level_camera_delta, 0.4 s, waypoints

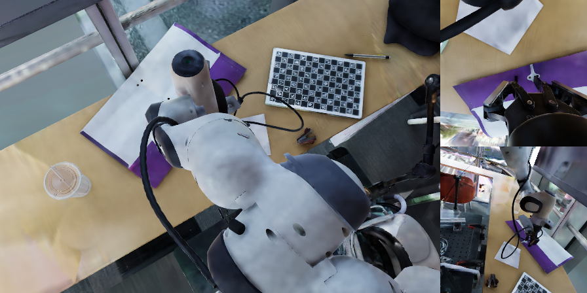R -63 971 354, 0 100 4, -78 3 -62, 44. Camera 989, 0 97 25, 100 0 0

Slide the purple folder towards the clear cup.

R482515469495509500499
